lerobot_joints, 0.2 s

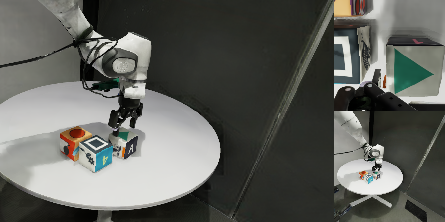R joints 15 44 -21 -97 21 136 74, 667 -36 90, -2 2 -100, 100 1 -2, 84. Camera 97 -468 534, 82 40 -42, 51 -83 20
{"j1.pos": 14.8, "j2.pos": 44.0, "j3.pos": -20.5, "j4.pos": -97.3, "j5.pos": 21.4, "j6.pos": 136.5, "j7.pos": 74.5, "grip.pos": 100}

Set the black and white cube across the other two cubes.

{"j1.pos": 14.2, "j2.pos": 47.0, "j3.pos": -19.6, "j4.pos": -96.6, "j5.pos": 22.4, "j6.pos": 140.2, "j7.pos": 74.0, "grip.pos": 100}
